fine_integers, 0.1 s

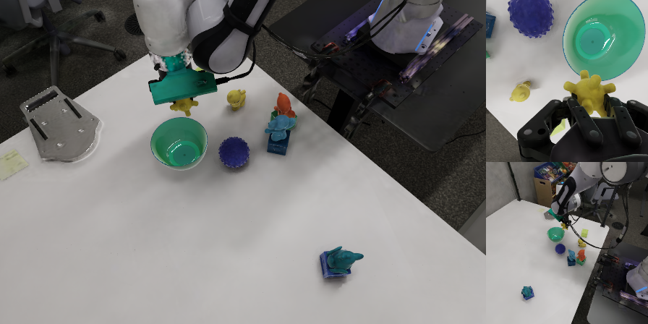R 572 -245 149, -1 -6 -100, 88 -47 2, 39. Camera 805 234 826, -30 -33 -90, -73 69 -1
57224,-24545,14887,26509,15933,-632,3893

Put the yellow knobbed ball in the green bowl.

61458,-21910,12730,27800,14167,-246,11
